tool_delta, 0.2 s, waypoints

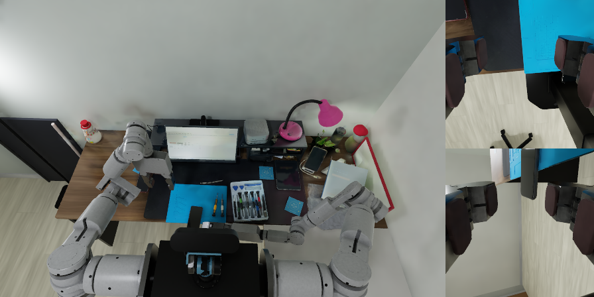R -73 1286 385, -93 31 19, 30 95 -6, 68. L -294 1127 551, 0 100 -1, 99 0 -16, 94. Camera 1334, 1 82 57, 100 -1 0

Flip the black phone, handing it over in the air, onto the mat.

R498496502502500501499 L500500500500500500501
